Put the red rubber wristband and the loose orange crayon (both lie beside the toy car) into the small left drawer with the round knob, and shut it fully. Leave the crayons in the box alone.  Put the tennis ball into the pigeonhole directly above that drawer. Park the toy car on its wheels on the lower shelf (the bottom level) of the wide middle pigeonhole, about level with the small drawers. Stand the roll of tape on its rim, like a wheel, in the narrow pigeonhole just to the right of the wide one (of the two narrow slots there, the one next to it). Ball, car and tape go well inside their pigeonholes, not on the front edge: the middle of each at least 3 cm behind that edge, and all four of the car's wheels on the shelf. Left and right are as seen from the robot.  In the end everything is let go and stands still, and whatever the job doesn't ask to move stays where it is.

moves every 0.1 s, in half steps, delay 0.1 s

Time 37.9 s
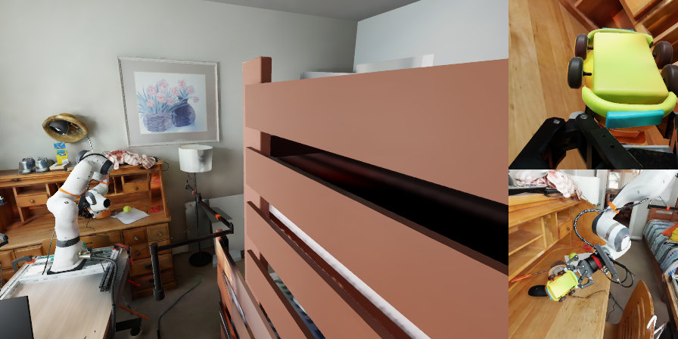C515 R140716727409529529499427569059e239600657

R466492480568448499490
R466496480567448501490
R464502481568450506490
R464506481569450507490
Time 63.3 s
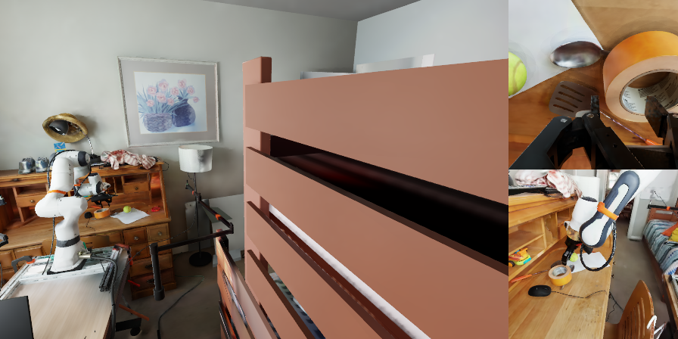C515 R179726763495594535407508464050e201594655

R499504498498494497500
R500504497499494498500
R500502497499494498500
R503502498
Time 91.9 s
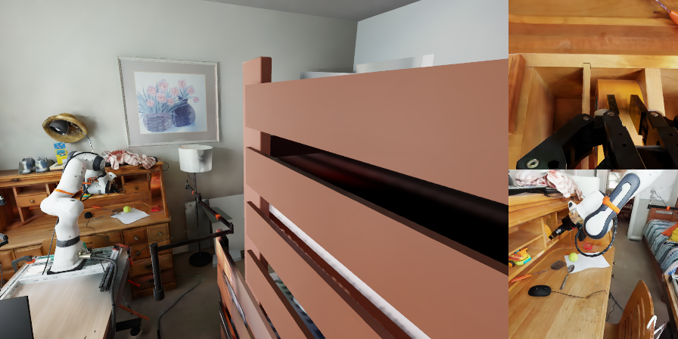C515 R179697789472564571407501463019e223598660

hold
hold
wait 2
R506498484
R511498467
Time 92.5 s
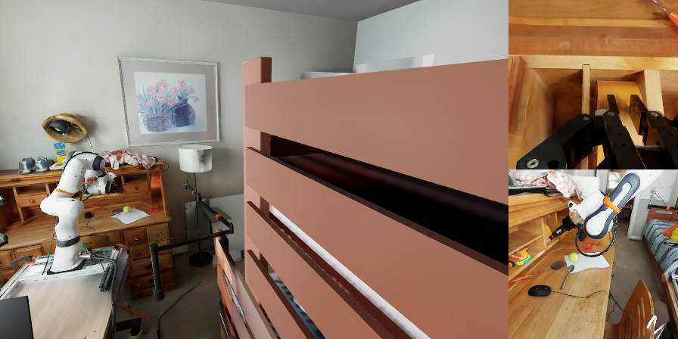C515 R179697789472565571407500463019e223598660

R540514435497502500540
R564526408494506499540
R599568422485516496540
R621602446475524493540
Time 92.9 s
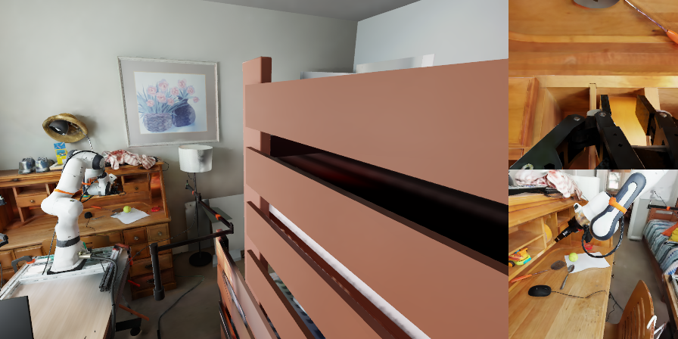C515 R185701781474568569406500465037e225596657

R624616471473528492540
R617618485471528494538
R590604492475524496528
R572592498479520498519
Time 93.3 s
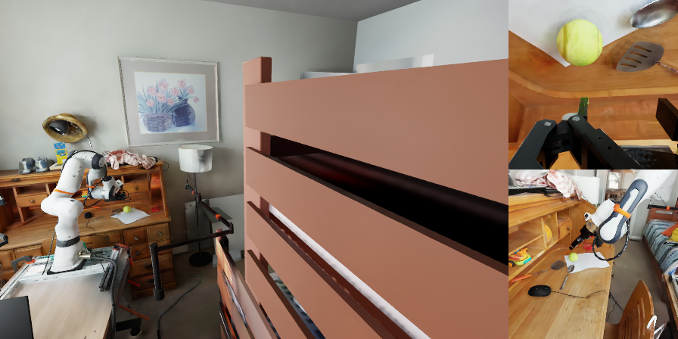C515 R206717772486578560403501477074e226595657

R550568509484516499510
R533552516490512500500
R515532521496508501500
R502522523
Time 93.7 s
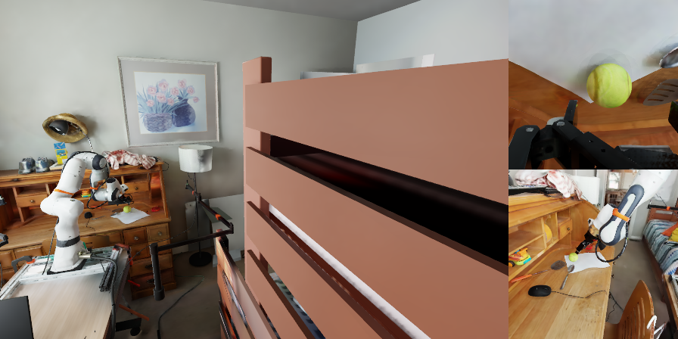C515 R215726769491584554401500484088e227598659

R496514525
R496512525
R496512525
R497512524
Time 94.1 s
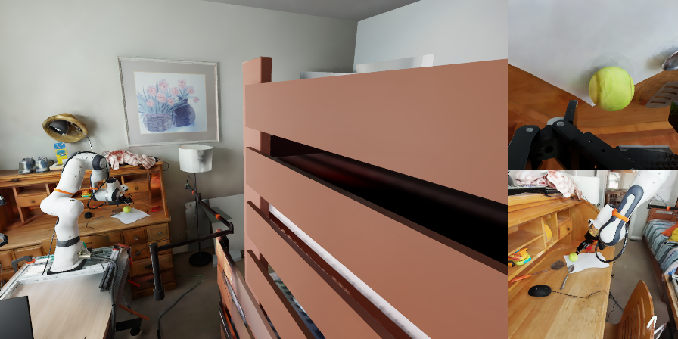C515 R216727769492584553401500485088e226598659

R495512521
R496510515
R499506508
R501502504
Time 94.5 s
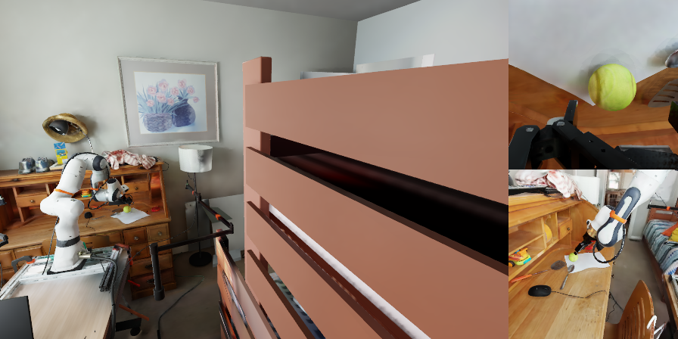C515 R215729772492584554401500486088e226600661

hold
R503496498
R500496497
R500498497
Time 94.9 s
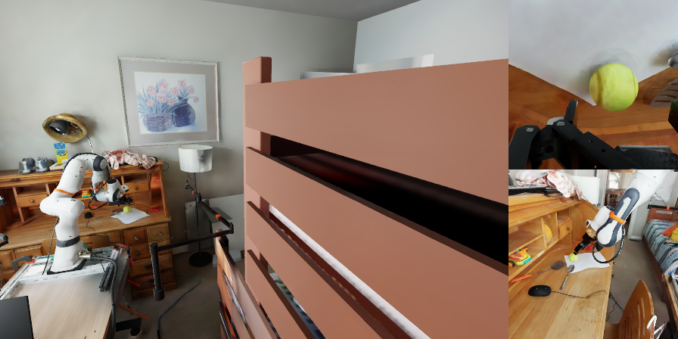C515 R215729773492584554401500486088e225601662

R499498496
R499498496
R499498496
R500498497
R499498496
R499498496
R500498497
R500498497
R499498496
R500498497
R500498497
R501508504
R499518513
R497538527
R496554540
R496550542
R495552548
R494550551
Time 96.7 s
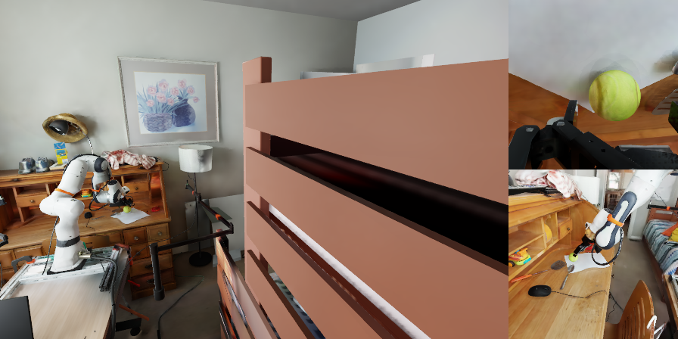C515 R215734774492585553401499486088e226604664

R496546550
R497538544
R496534540
R497532537
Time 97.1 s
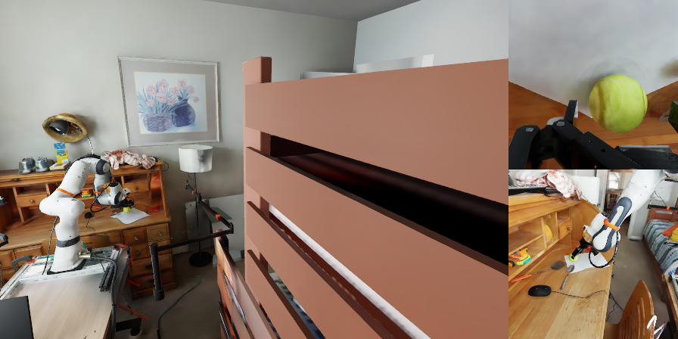C515 R214738777492584553401499486088e225609668

R495530535
R496528532
R498528531
R498528531
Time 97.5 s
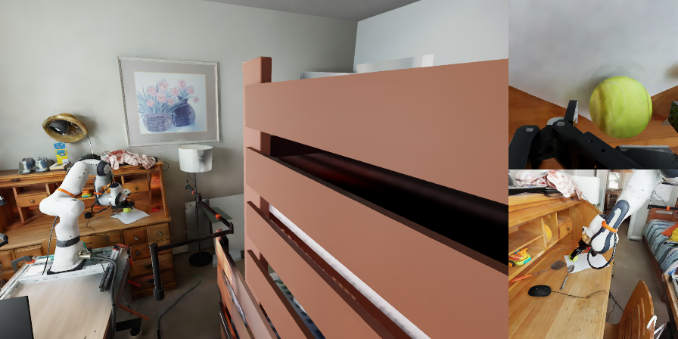C515 R214741780492584553401499486088e225612670

R496528530
R497524527
R496520522
R498516521
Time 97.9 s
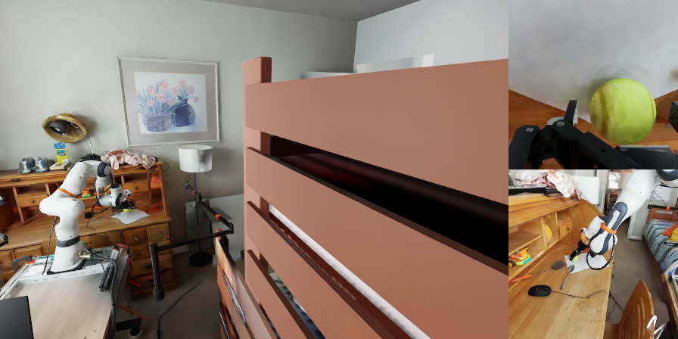C515 R214742781492584553401499486088e225614671

R498514518
R498514518
R498514518
R499514516
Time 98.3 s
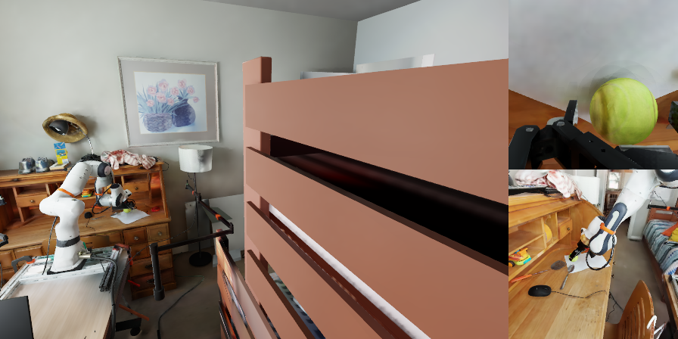C515 R214743782492584554401499486088e225614671

R498510511
R499506506
hold
hold
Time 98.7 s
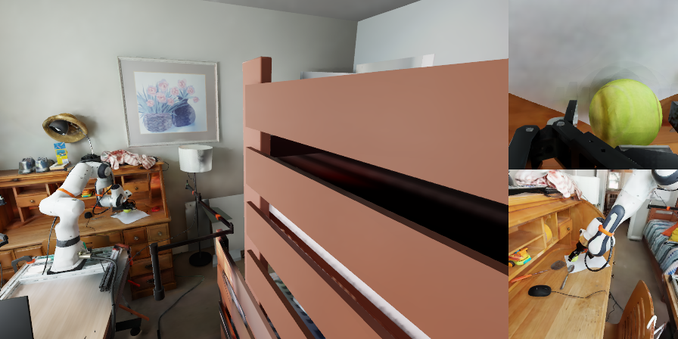C515 R213745784492584554401500486088e224617672

R502496499
R500498497
R500498497
R500498497
R500498497
R500498497
R500498497
R500498497
R499498496
R499498496
R500498497
R499498496
R500498497
R500498497
R500498497500500500460
R500496497500500500460
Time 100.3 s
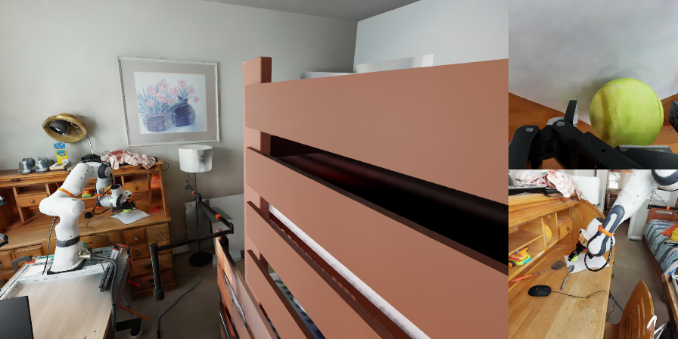C515 R214745784492584554401500486087e224617672

R500496497500500500460
R501498494500500500460
R501498494500500500460
R501498494500500500460
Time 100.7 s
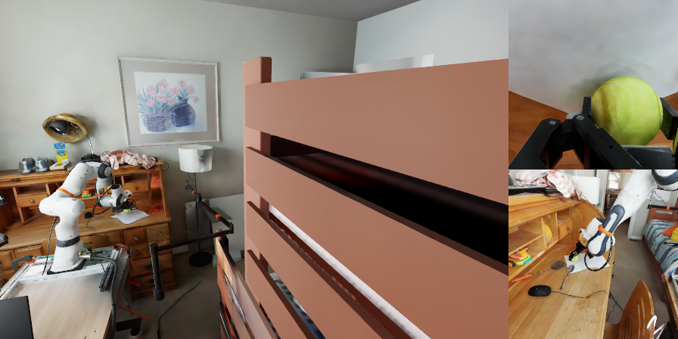C515 R214744784492584554401500486064e224616672

R501484492500500500460
R502470486500500500460
R495444476
R488424466499500498490
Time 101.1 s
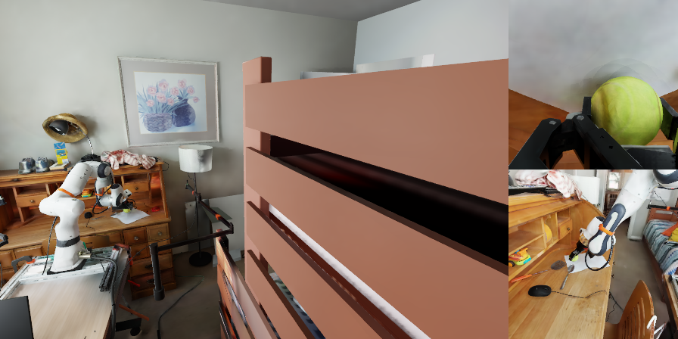C515 R213743783492584554401500486064e224614671

R449412453493502497490
R411408440489502495490
R368406432487502495490
R344404425487504495490
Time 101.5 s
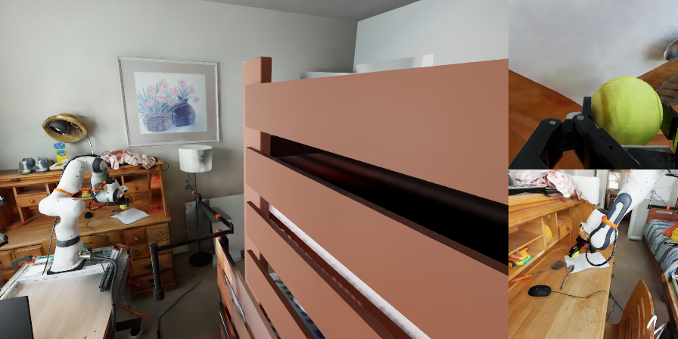C515 R207732778493585552401501486063e218604665

R334404422489504495490
R334406422492502496490
R338410424496500498490
R339414425499496498490
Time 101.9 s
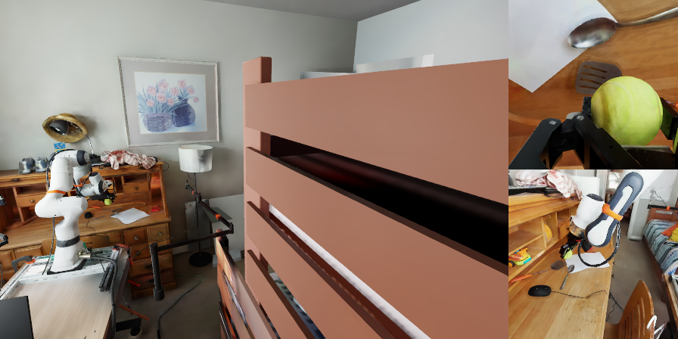C515 R181718767496588547401504485063e200592652

R339418428504492499490
R338422431509488499490
R335426433516482498490
R330430434519478499490
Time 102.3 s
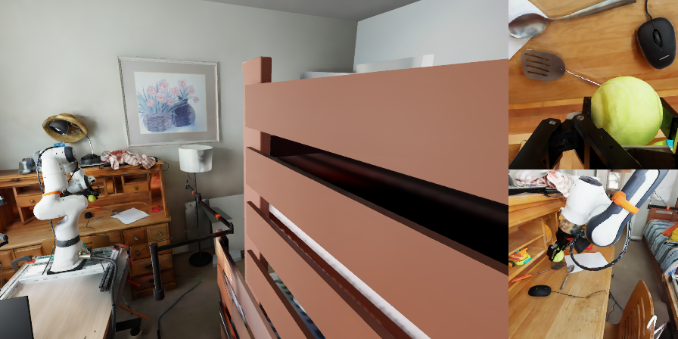C515 R155705756495587548402504481063e190586638

R330436439526474501490
R326438445530472504490
R320440451536470509490
R313444454540468511490
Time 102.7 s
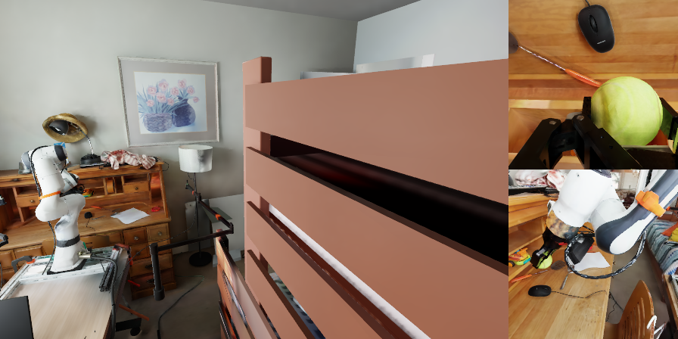C515 R130696745488582557405507471063e182583627

R302448459543468516490
R292450463546468519490
R286452468549468521490
R282448476551472523490
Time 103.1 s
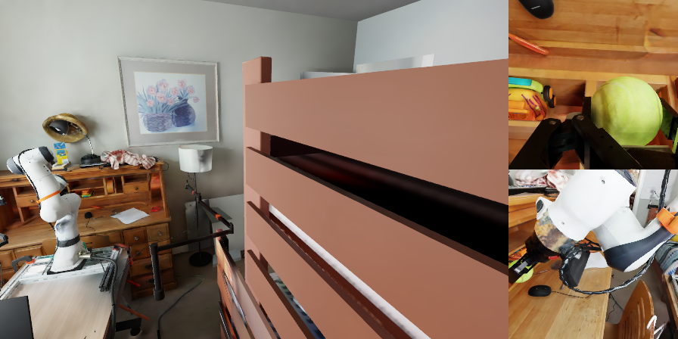C515 R105689735473570566409503459063e169587616

R289448483552474525490e353636420
R295452484549476524490e368642432
R321460487545478522490
R345468490540480518490
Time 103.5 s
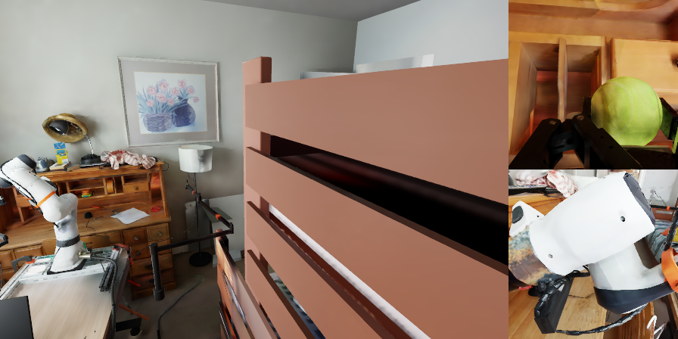C515 R079683730458553574413498452063e153600605

R377474496532482514490
R400476497527486510490
R426480499520488508490
R443480499516490506490
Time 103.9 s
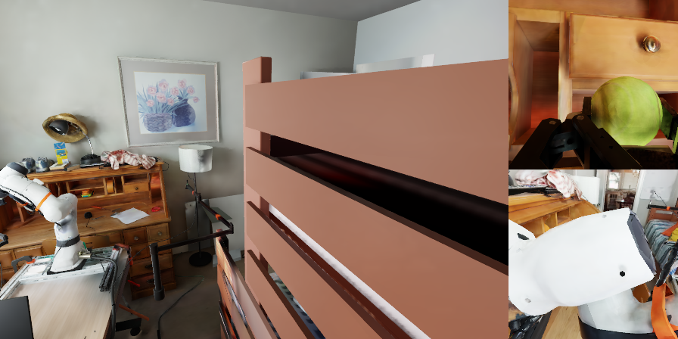C515 R067681729452542577415498447063e145611601

R453482496515490504490
R458484496513490505490
R459486495512492504490
R461488493512492504490
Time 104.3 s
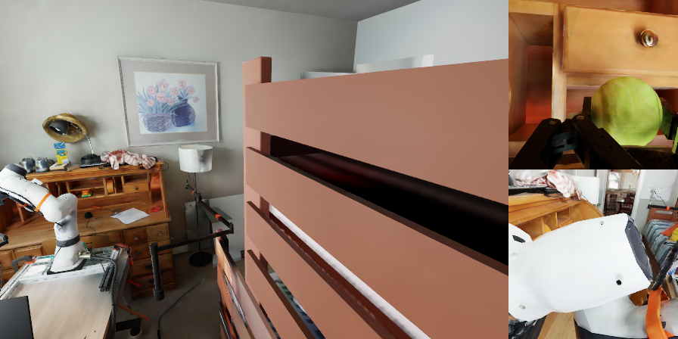C515 R065680729451540577415498447063e143614600

R467492494511492502490
R478496496507494500490
R490498500506496498490
R497496502
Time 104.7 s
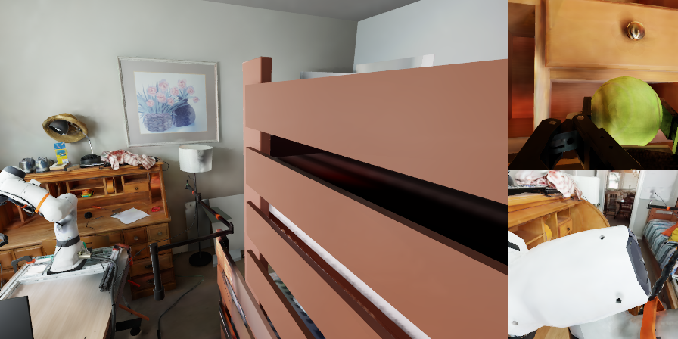C515 R060679728447536577417499444063e141617600

R502496503
R504496502
R504498499
hold
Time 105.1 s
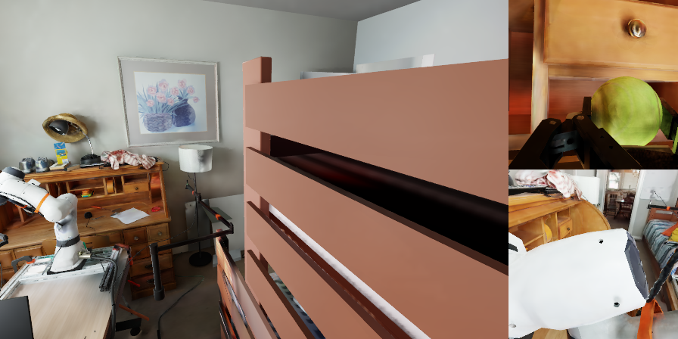C515 R060679729447535577418501443063e141618600

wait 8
R503502498
R503504498
R500504497
R499504496
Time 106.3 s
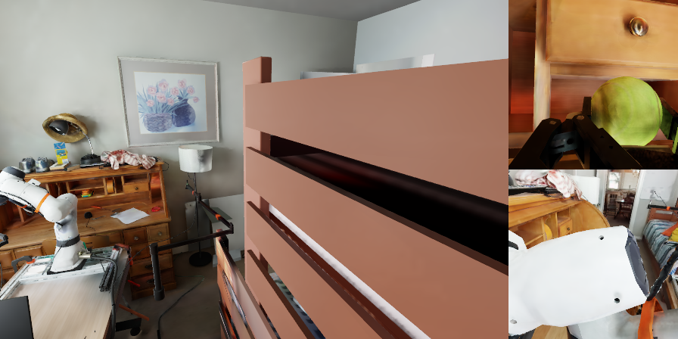C515 R060679729447535577417500444063e141618600

R498502497
hold
hold
R494500512
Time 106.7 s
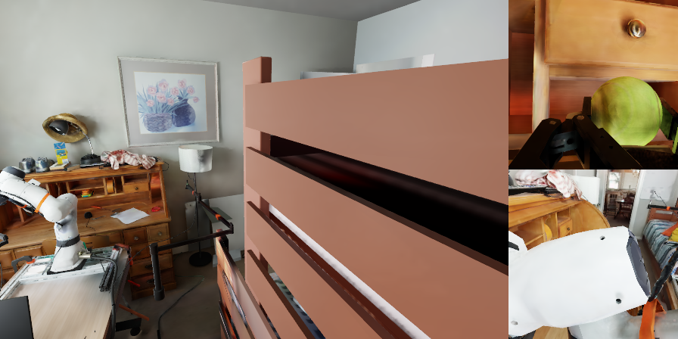C515 R060679729447535577418500443063e141617600

R487500524504502502490
R478500538505502504490
R469500549509500506490
R458502559512500506490
R453506565513500505490
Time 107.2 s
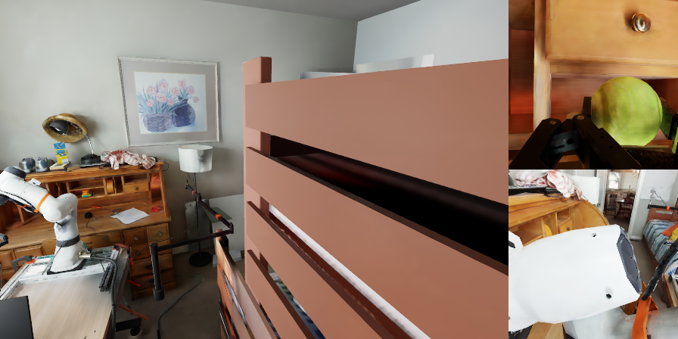C515 R059678732447534578417499444063e141619602

R449510563513500505490
R448512559513500505490
R449514553512500506490
R450516550512500506490
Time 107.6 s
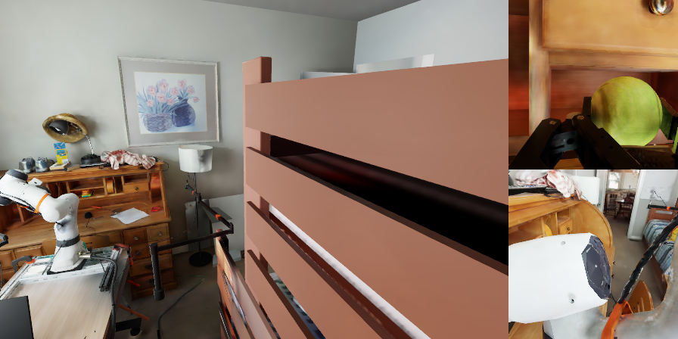C515 R055677740447528580417500444063e138626608

R452516546509498506490
R452510546509498506490
R452506546510500507490
R454504545509500509490
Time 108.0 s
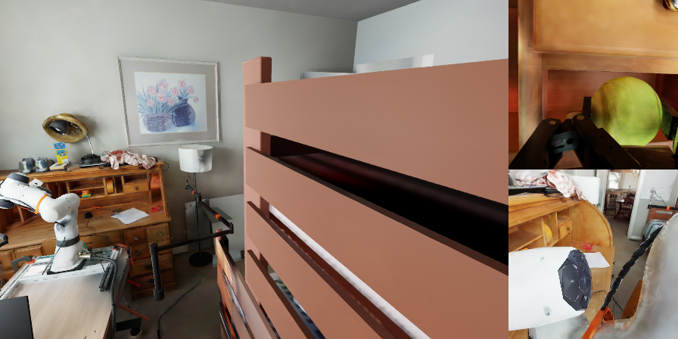C515 R053678745446526580417501444063e137631611

R451506542509500509490
R452506539509498506490
R458506530508498504490
R461508528505498504490
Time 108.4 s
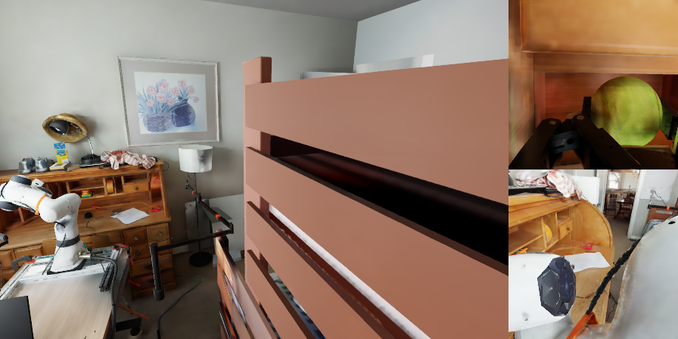C515 R049678750446522581417500444063e137637616

R463508524
R465508523
R467508519
R467510519
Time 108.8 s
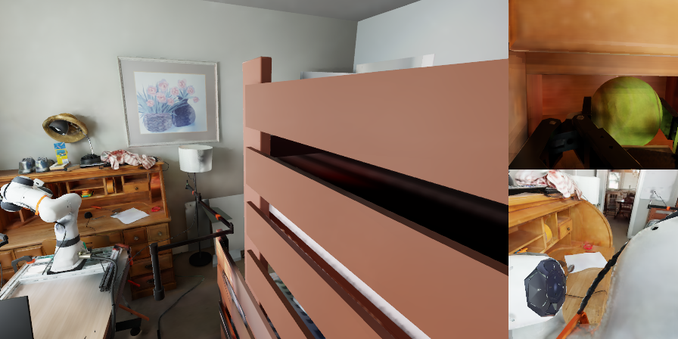C515 R048678752445521581417500444063e137639619

R467510519
R467510519
R469510515
R472510512
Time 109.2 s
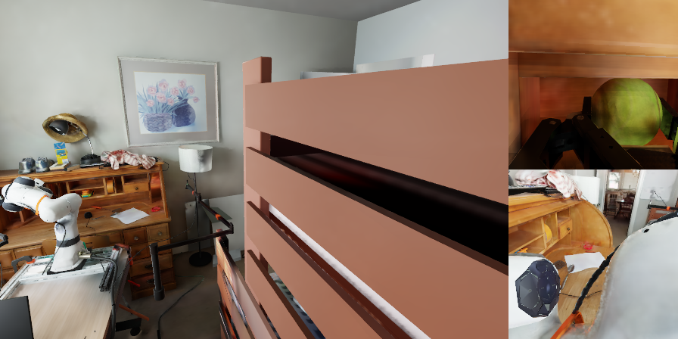C515 R046678754445521581417500444063e137641621

R474508509
R476508507
R477508506
R477508506
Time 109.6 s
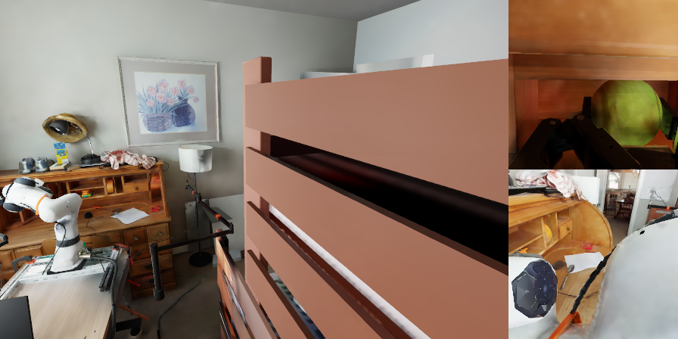C515 R046678755445521581417500444063e137642622

R479506505
R481506501
R487506499
R493506497
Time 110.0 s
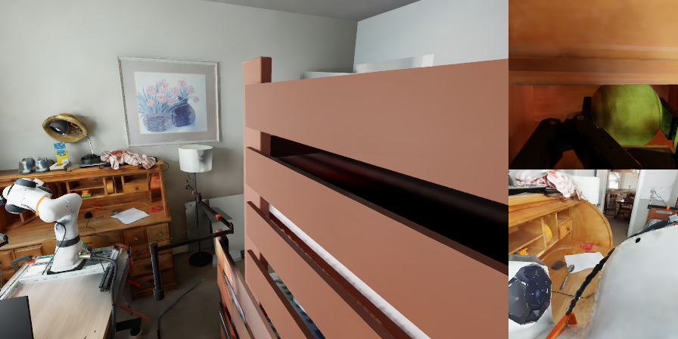C515 R043679756445520581417500444063e137644623

R500506497
R503506498
R504504499
R504502499
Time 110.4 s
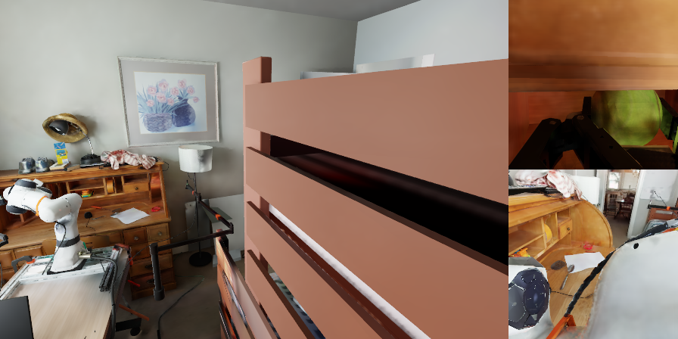C515 R042679756444519581418500443063e137645623

R504500499
R504500499
R506500498500502500516
R505500497500502500516
R505502497500502500516
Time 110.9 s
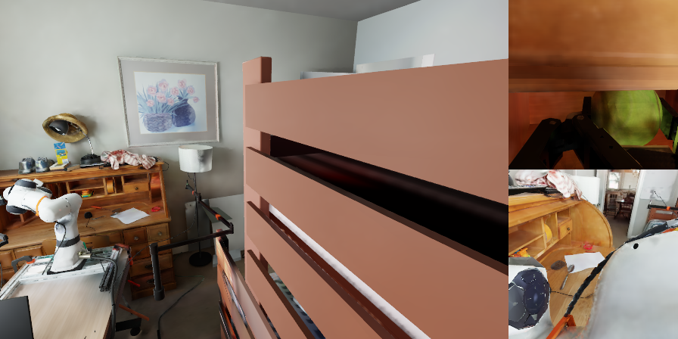C515 R042679756445519581417500444066e137645623

R505502497502500499510
R504504495
R504504495
R506502488500500497500
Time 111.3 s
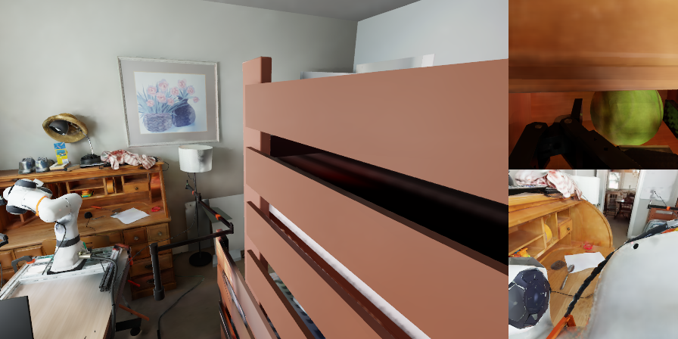C515 R043679756445519581417500444080e137646623

R509500481
R513496476499500498500
R518494473496500498500
R520492469
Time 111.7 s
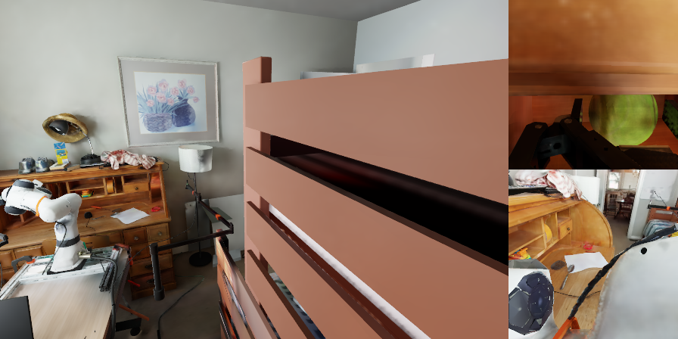C515 R044680754446520582417501444080e136645620

R523488467
R527490461493498497500
R530490456492498496500
R535492446491496494500
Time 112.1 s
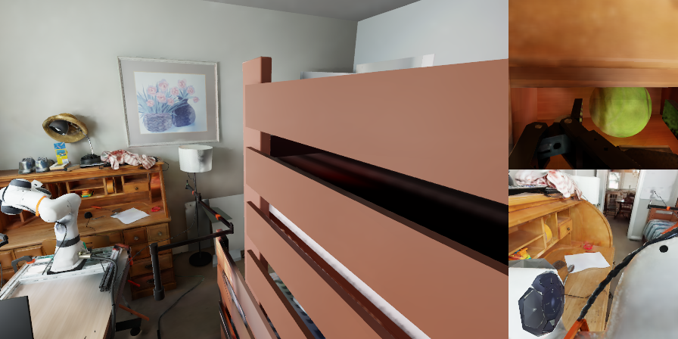C515 R047680751447521582416500445080e136642616

R540494435490496493500
R550500415485496489500
R560504398479496488500
R568510398469494490467
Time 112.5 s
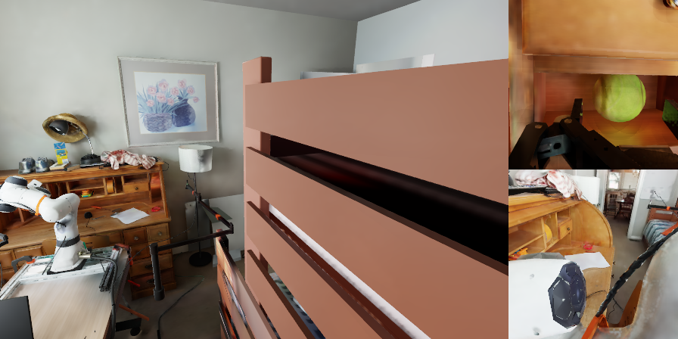C515 R052678744448524582416501446080e136634609

R572516405458492496467
R568528427443490506470
R559530446432488519480
R536526455428488529490
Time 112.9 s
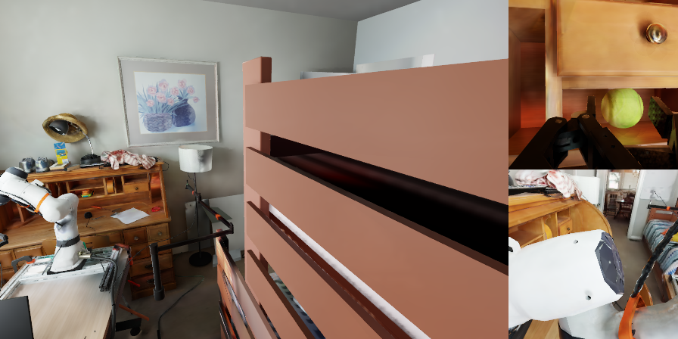C515 R063684734450540576415494447051e142618607

R517510461428490537500
R490498458436494541500
R472496454440500540500
R455498454449502536500e574474587
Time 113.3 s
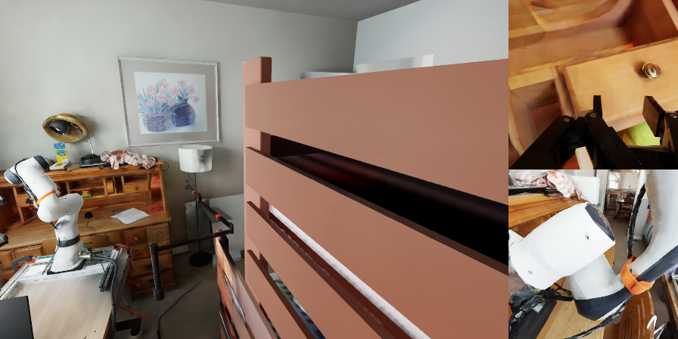C515 R068693731442556559419463454046e156603626

R442506456457504533500e549496569
R440504474469504525500
R440502488478504518500
R444498508488502514500
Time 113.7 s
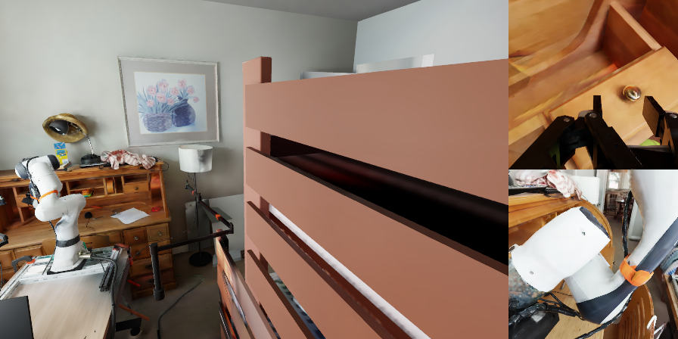C515 R064698725435559548424444467046e163601636

R445498519493502510500
R448500527497500510500
R450500530500498507500
R450500533500498507500
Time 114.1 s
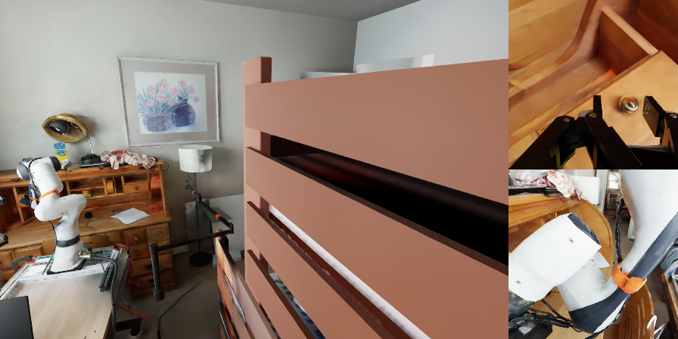C515 R059700726435559547425440471046e162605640

R450500533
R452496532
R453494531
R462488522
